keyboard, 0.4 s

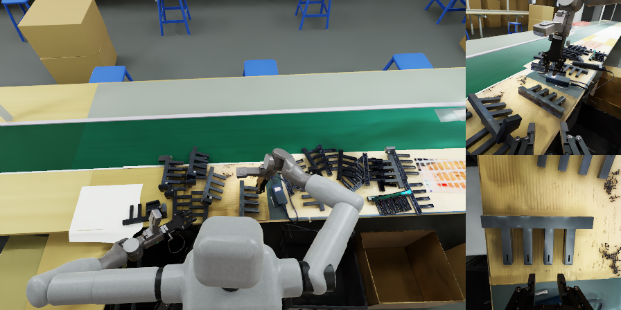R 98 1221 607, -22 97 0, 2 0 100, 29. L -201 1139 436, 82 16 55, 57 -13 -81, 33. Camera 1333, -2 83 55, 100 2 0

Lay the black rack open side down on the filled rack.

R> s1
